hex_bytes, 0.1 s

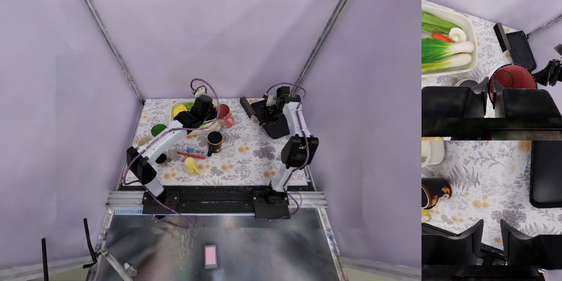R 297 775 569, -29 89 35, 95 23 20, 35. L 9 662 563, 31 47 83, 88 -46 -7, 8. Camera 972, -1 86 51, 100 1 0

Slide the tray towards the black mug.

81A8518567AC8067A59AB8147F48228337E7871FE5
